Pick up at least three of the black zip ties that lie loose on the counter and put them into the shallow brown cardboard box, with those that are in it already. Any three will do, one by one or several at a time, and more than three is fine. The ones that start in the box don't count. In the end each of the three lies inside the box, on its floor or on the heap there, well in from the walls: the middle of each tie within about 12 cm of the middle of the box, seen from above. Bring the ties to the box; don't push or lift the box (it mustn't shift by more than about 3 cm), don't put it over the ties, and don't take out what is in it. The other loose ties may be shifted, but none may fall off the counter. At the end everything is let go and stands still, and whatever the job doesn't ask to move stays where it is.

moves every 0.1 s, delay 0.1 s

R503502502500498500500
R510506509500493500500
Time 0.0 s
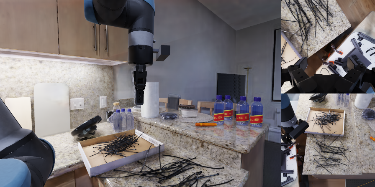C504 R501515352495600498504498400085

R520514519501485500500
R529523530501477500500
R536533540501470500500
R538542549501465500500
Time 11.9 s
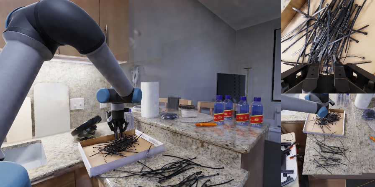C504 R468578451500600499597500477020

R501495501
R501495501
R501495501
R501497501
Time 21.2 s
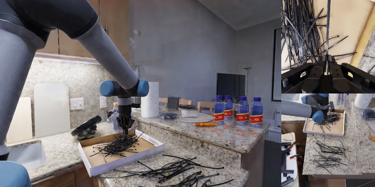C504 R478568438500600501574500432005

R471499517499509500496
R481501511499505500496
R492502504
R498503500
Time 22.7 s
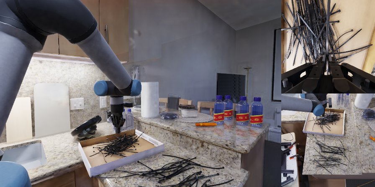C504 R468568444500600500566500425005

R500543499
R500513499
hold
hold
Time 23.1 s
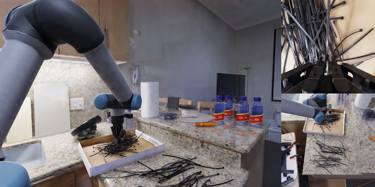C504 R468585444500600500566500425005

hold
hold
R501497501500500500522
R500496501500500500522
R500490501500500500521
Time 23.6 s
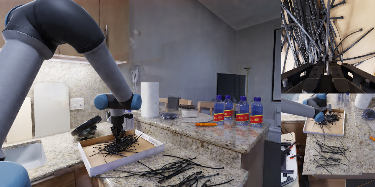C504 R468585444500600499566500425011

R501485501501500500508
R501480501
R501480501
R501479501
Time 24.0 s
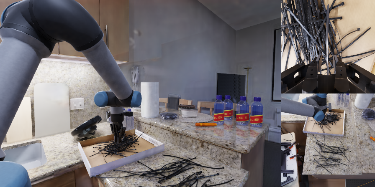C504 R468581443500600499566500425026

R501479502
R501479502
R501482502
R501488502
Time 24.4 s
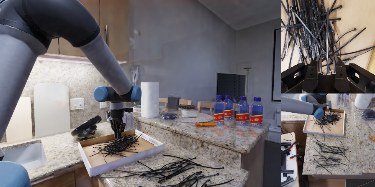C504 R468575443500600499566500425026

R501493502
R501495502
R501496502
R501497501
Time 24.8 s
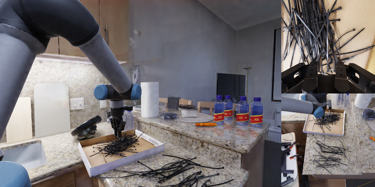C504 R468573443500600500566500425026

hold
hold
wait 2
R506500500500503500500
R521502500500510500500
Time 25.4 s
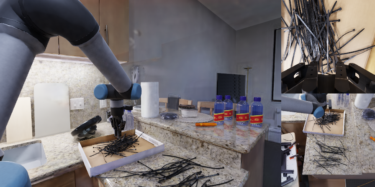C504 R468572444500600500566500425026

R542505498500521500500
R564510495499531500500
R581513490499539500500
R592516484499544500500
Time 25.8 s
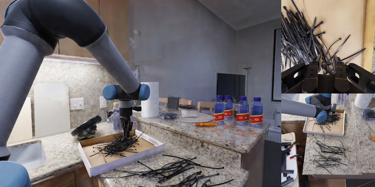C504 R485574443500600500543500410026

R598517476500547500500
R599518469500548501500
R596517464500547501500
R587517462500543501500
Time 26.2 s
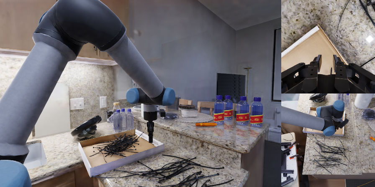C504 R515578436500600500494500400026

R573516464499537500500
R555514469499529500500
R534510480499519500500
R516506490500508500500
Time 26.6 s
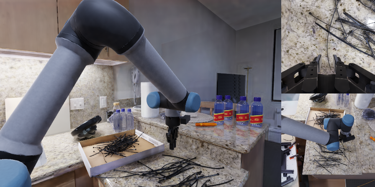C504 R544582422500600500445500416026

R504504497
R500504499
R499504499
R499504499
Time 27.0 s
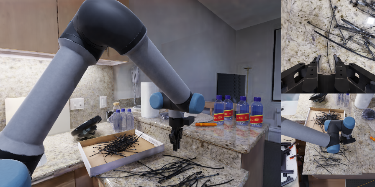C504 R547583421501600501442501418026

R499504499
R499503499
R500502499
R500502499
hold
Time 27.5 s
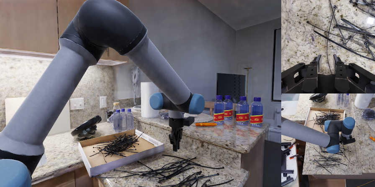C504 R547583421500600500442500418026

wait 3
R500504500
R500507501
R500509501
R500509501
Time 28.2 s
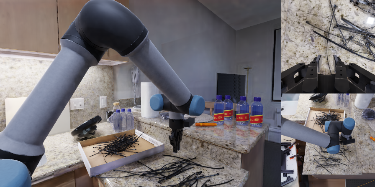C504 R547585421500600500442500418026

R500506500
R499506500
R499505500
R499506500
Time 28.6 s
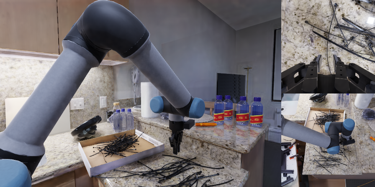C504 R547587421500600500442500419026

R499505500
R499505500
R499505500
R500505501
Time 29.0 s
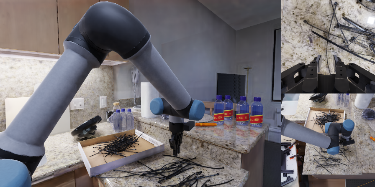C504 R547589421500600500442500419026

R499504501
R500504501
R500502500
R500503500
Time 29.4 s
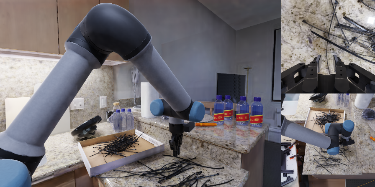C504 R547591421500600500442500419026

R499502501
R500503501
R500503501
R500503500
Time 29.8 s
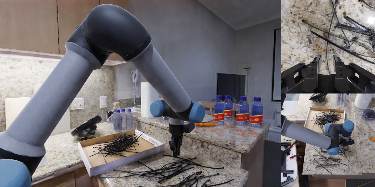C504 R547592421500600500442500419026

R499502500
R499502500
R499503501
R500503501
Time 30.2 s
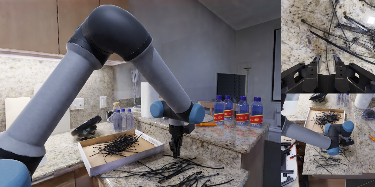C504 R547592421500600500442500419026

R499501501
R499500500
hold
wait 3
R500499501500500500474
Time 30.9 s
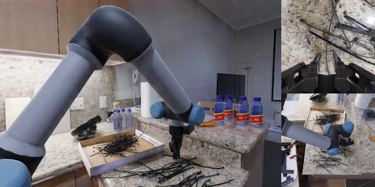C504 R547593421500600500442500419026

R500499501500500500474
R500499501500500500477
R500499500500500500493
hold
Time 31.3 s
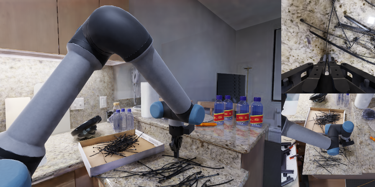C504 R547593421500600500442500419003

hold
R500493500
R500487500
R500482501
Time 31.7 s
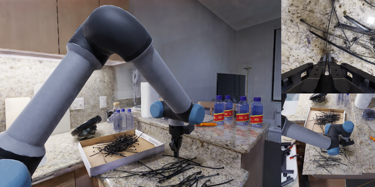C504 R547592421500600500442500419003

R501482501
R501482501
R501482501
R501482501
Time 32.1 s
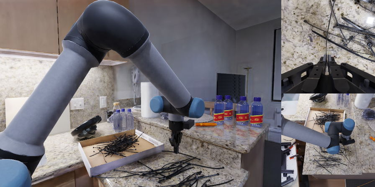C504 R547586421500600500442500419003

R501481501
R501481500
R501481500
R501488500
